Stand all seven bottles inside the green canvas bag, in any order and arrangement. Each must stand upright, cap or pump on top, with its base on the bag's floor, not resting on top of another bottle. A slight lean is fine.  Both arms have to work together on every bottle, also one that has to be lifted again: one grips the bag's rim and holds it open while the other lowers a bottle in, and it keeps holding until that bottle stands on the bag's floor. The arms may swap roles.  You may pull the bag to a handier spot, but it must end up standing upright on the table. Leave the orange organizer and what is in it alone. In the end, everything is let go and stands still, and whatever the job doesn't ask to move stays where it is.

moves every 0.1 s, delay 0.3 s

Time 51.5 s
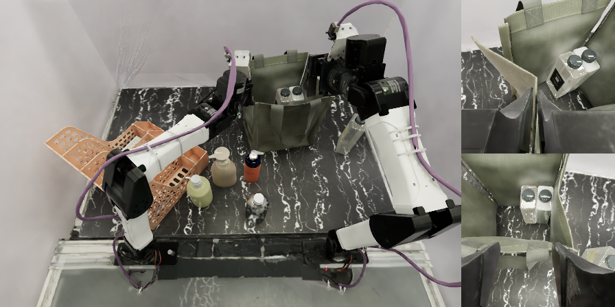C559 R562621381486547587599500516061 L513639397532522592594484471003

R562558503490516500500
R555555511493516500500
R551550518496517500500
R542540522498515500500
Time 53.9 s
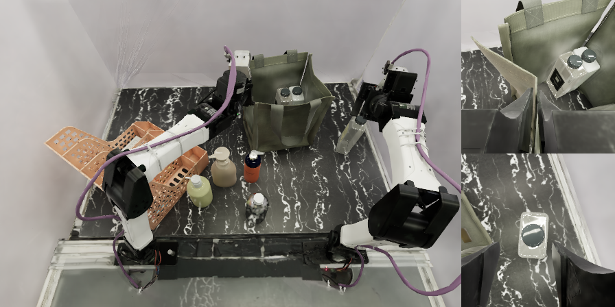C559 R609655383526561575594500467061 L513639397532522592594484471003

R500496501
R500496501
R500496501
R500497501
R500496501
R500497501
R500497501
R500497501
R500498501
R500498501
hold
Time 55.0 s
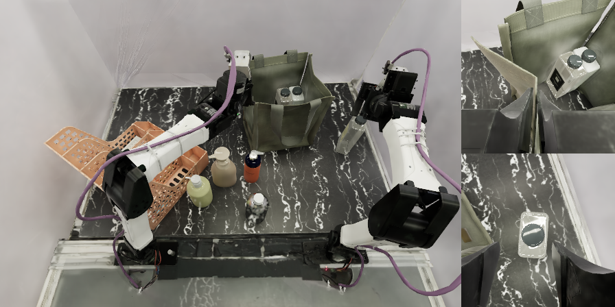C559 R609655383526561575594500467061 L513639397532522592594484471003

hold
R504511505498498500500
R509523510496496501500
R509533512495496501500
R507540512495495501500
R501536508497495501500
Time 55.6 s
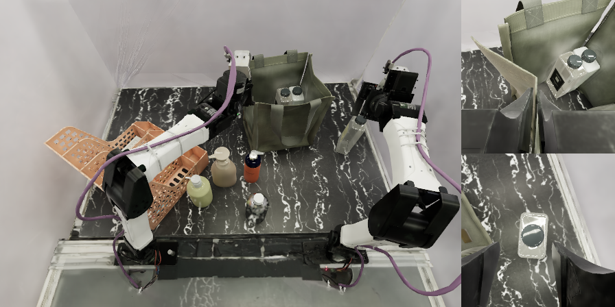C559 R610655384526561575594500467061 L513639397532522592594484471003

R498531504498496500500
R499524502498497500500
R499518502
R498516502498498500500
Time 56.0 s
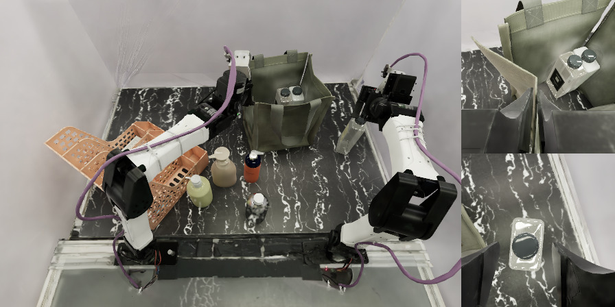C559 R612662386524563574595501469061 L513639397532522592594484471003

R498517500497498500500
R498518499496498500500
R498519499496498500500
R498517499496498501500
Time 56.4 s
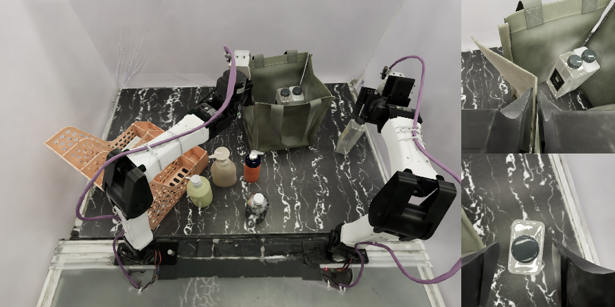C559 R612663387524562575595501469061 L513639397532522592594484471003

R498512499
R498504500499499500460
R499499500500500500460
R500498500501500500460
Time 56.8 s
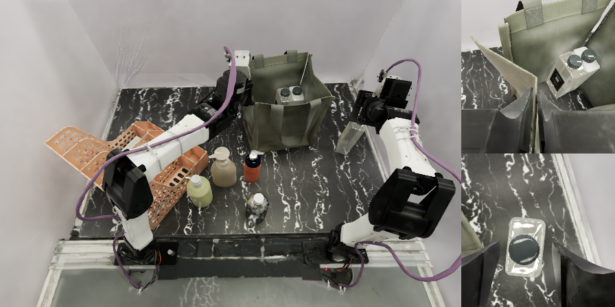C559 R612667387523564573596500470061 L513639397532522592594484471003

R500499499500501500468
R500499499500501500468
R500499499500501500468
R502474505506501498490
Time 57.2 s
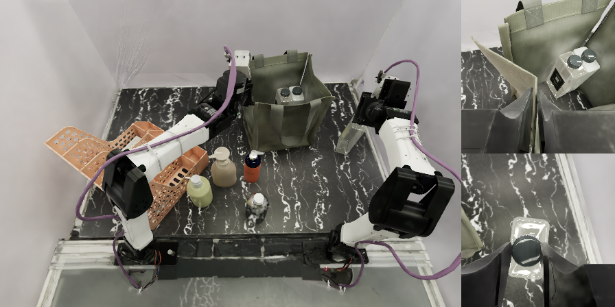C559 R612667387521565573596500472033 L513639397532522592594484471003

R504450511512501496490
R500435505512499496490
R497421499512498496490
R490406491515496495490
R484395483518494494490
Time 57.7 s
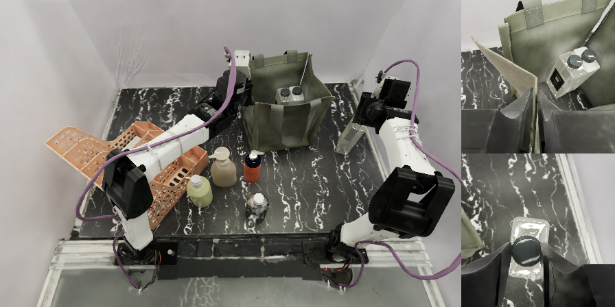C559 R611667386521566572596500472033 L513639397532522592594484471003

R477390474520492494490
R472389468521490494490
R468393467521489495490
R465399466521488495490
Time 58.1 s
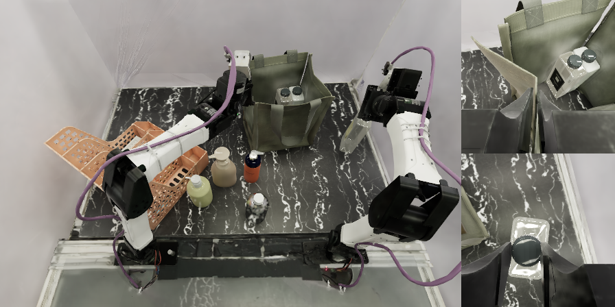C559 R610655382521566572596500473033 L513639397532522592594484471003

R464404466520487496490
R463406465520487496490
R461405466521486497490
R459405466522486497490
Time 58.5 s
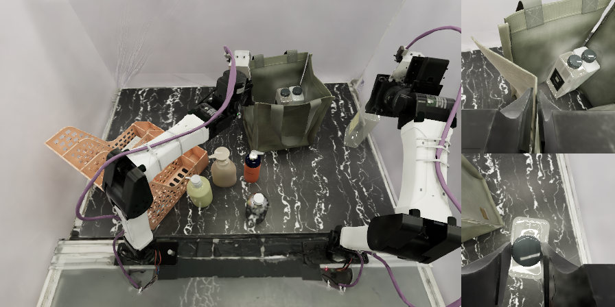C559 R602633371516559579598500481033 L513639397532522592594484471003

R455406467523485498490
R453408468524485499490
R449413474524484500490
R446419481523484502490
